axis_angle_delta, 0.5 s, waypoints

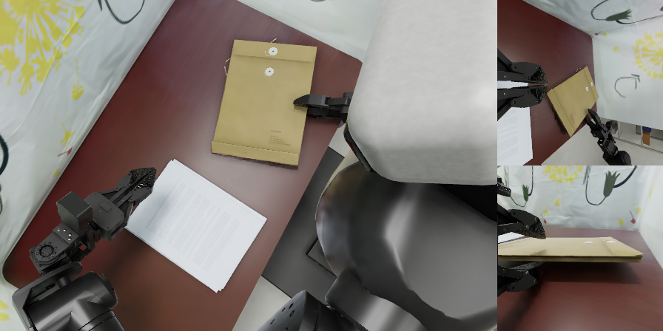R 236 -170 49, 84 37 -39, -35 -17 -92, 41. L 397 196 183, -1 -88 -48, -100 2 0, 0. Camera 158 168 920, 10 -14 -98, -81 -59 0

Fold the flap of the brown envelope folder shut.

right position: -0.5 -0.4 -1.6; rotation: -0.46 0.89 0.00 19.2; gripper: 4.5
left position: 0.0 0.0 0.0
